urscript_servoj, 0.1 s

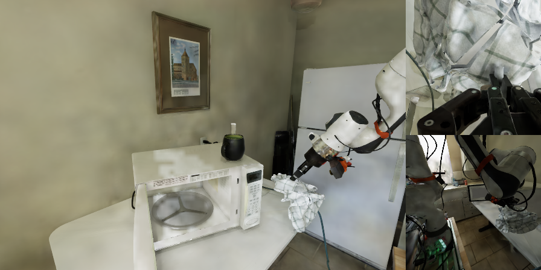R joints -28 -1 -4 -139 -124 200 96, 476 -132 242, 54 -3 -84, 1 100 -3, 9. Camera 221 721 624, 67 -71 -23, -73 -68 -1
servoj([-0.4940, -0.0246, -0.0700, -2.4206, -2.1656, 3.4833, 1.6834])
rq_move(228)

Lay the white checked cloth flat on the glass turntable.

servoj([-0.4045, -0.3894, -0.0055, -2.7506, -2.0292, 3.3089, 1.8180])
rq_move(255)
